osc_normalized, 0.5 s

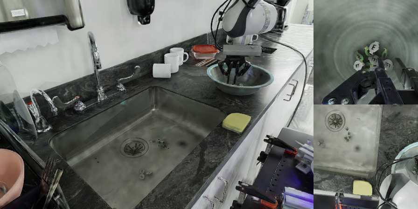R 403 -272 184, 0 0 -100, 93 36 0, 21. Camera 193 590 572, 50 -69 -52, -82 -57 -3

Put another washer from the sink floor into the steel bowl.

[0.013, 0.055, 0.195, -0.002, -0.003, -0.007, 0.06]
